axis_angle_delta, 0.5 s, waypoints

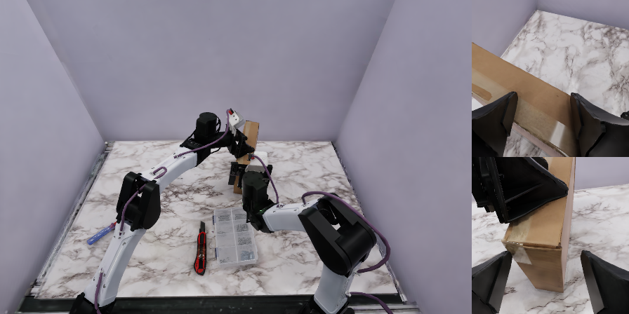R 443 -110 167, 100 -1 -9, -2 -99 -11, 80. L 553 -116 201, 35 -93 -16, -94 -35 0, 60. Camera -126 -44 816, 70 -3 -71, -2 -100 2

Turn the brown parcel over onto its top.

right position: 1.9 -1.4 -0.5; rotation: 0.23 0.11 -0.97 3.0; gripper: 7.6
left position: -1.2 -0.6 -1.2; rotation: 0.37 0.54 -0.75 3.5; gripper: 6.0
